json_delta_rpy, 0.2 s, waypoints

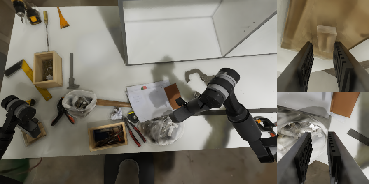R 464 -260 193, 0 0 -100, 51 -86 1, 17. L 384 479 40, -39 25 -89, -54 -84 0, 22. Camera 381 -52 870, 25 -3 -97, -1 -100 3

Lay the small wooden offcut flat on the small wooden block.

{"right": {"position": {"x": -0.1, "y": -0.2, "z": -0.3}, "rotation": {"roll": 0.0, "pitch": 0.1, "yaw": 0.0}, "grip": 0.20}, "left": {"position": {"x": -0.2, "y": -0.8, "z": -0.1}, "rotation": {"roll": -0.1, "pitch": 0.0, "yaw": 0.0}, "grip": 0.34}}
